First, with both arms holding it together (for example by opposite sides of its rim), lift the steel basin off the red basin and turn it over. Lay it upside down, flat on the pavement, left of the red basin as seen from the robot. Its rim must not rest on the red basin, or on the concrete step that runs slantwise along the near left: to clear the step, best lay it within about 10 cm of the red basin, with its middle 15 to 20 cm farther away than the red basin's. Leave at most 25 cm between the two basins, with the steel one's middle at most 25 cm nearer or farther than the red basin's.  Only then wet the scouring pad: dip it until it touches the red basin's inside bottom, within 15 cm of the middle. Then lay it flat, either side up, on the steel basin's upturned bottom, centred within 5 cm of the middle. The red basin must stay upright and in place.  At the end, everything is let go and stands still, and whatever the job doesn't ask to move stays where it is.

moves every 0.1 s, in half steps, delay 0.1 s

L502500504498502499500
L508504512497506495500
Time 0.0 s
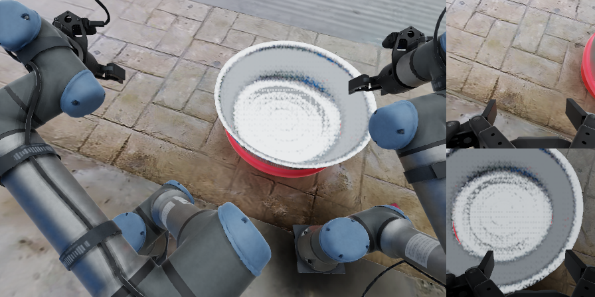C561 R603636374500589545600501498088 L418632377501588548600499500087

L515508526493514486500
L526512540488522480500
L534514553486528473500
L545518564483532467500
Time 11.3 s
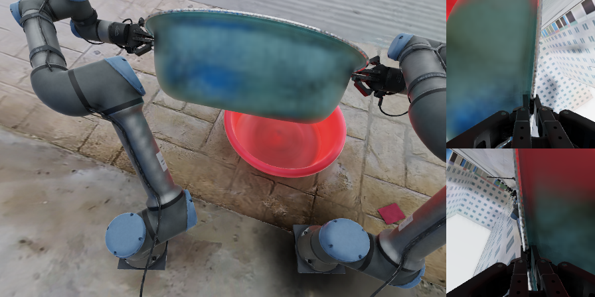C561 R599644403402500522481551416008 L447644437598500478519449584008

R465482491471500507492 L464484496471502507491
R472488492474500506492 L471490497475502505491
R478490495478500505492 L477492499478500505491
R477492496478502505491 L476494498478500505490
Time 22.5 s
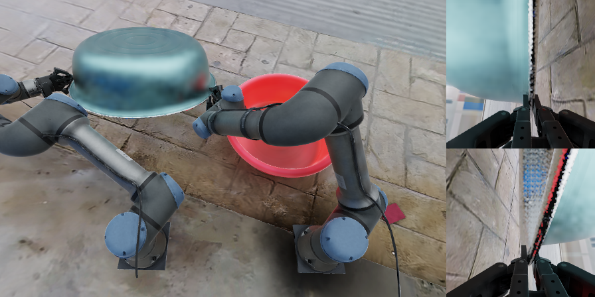C561 R487722452458529586504406533007 L329722470576524560496594467007

R485524503497510497493 L484526518497494503493
R486524501497510500493 L484528518497494503493
R485524503496510499493 L484528518497494503493
R486524504496510499493 L487528518496496502493
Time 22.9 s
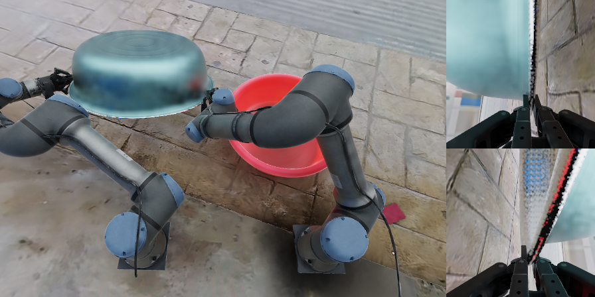C561 R484726452464532588504407535007 L327726474574527562495594465007

R487522502497510497493 L487526518497496503493
R490524494498510499493 L491526516
R492524488501510498493 L497526513
R496526483501508498493 L502530513502498501493
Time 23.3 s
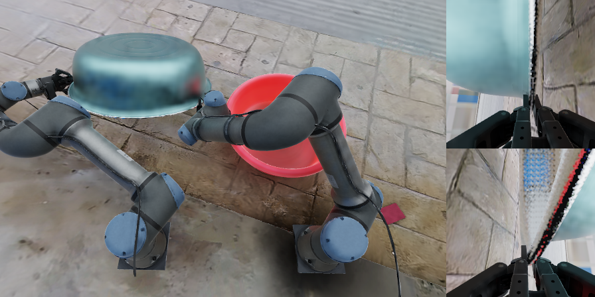C561 R482730451469534589505407537007 L325730476572529563494593463007

R496526483503508500493 L501528514
R494528482500508500493 L503528515502498504493
R494526482502508501493 L500524516
R496526483501508498493 L504528514
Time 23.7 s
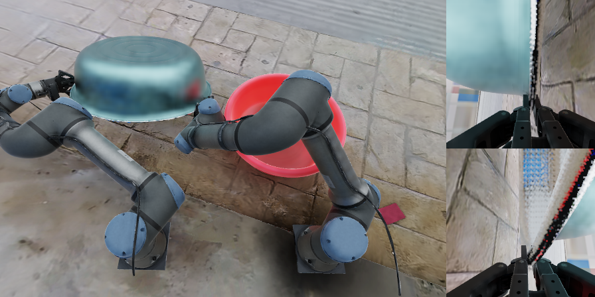C561 R481735448474533591507407536008 L325735479571530564493593464007

R496524483501508498493 L502526513502498501493
R497524482501508498493 L504526511
R501524480503506500493 L508526509
R501524480503506500493 L511524509503500503493
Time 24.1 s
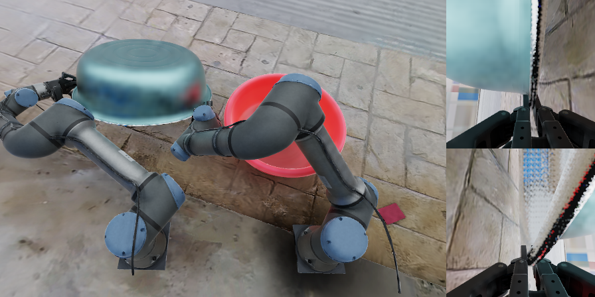C561 R481739444479533592508407535008 L325740481570531565492593465007

R504526480 L512528508
R504526480503506500493 L512528508
R503526479503506500493 L513526509503500500493
R503526479503506500493 L512528508
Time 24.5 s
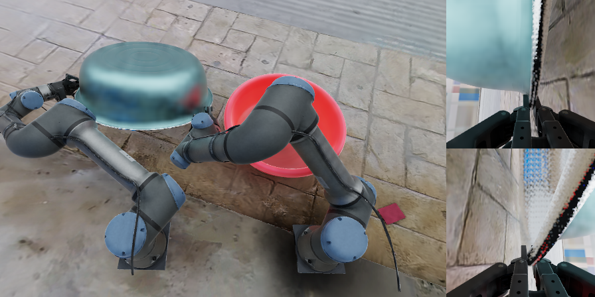C561 R481744440482532593508406534008 L327744482569531565491594466007

R503524481503506500493 L512528508504500501493
R506524481 L516528506
R508524481 L516528503
R510524479502504501493 L519528503501500498493
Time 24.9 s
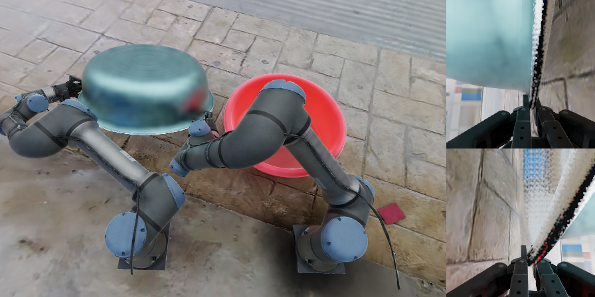C561 R482747437485530594509406532008 L328747483569530566490594468007

R508526481 L517526504
R508526481503504500493 L519528503503500500493
R511526481503502500493 L521530503
R510526479504504498493 L520530501503500500493
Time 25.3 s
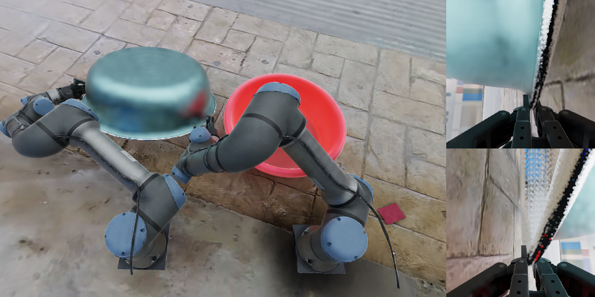C561 R484752433487529595510405531007 L332752484569529566490595469007

R508526481 L519528503
R505530485498502499514 L510530498502502501514
R501532490494500498505 L505534494500502506500
R498534490493498496505 L499538492498502509500
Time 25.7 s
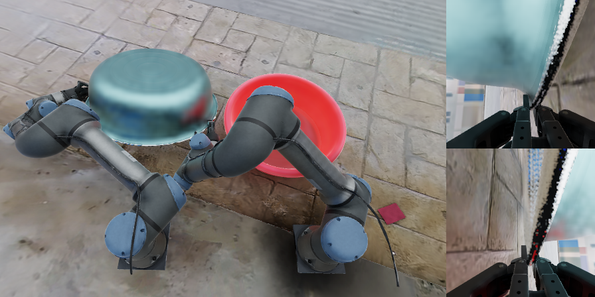C561 R485757430488529595510405530012 L334757484569529566489595470012

R496530492494498495500 L498532493496502507494
R498530493494498495505 L497530495496502507495
R500532494494500495505 L498532493499502507500
R498532493493498496505 L498534493499502507505
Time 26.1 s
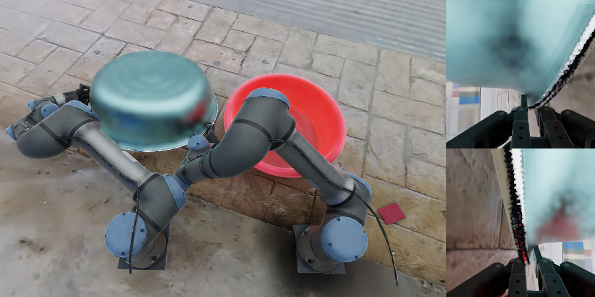C561 R485762429488533593506406534015 L334762483568534565483594469014

R498530493493498496500 L498532493498502506500
R498528493494498498500 L498530493498500506505
R500526497495500496500 L497526495498500506500
R500524497 L500526494498500506500
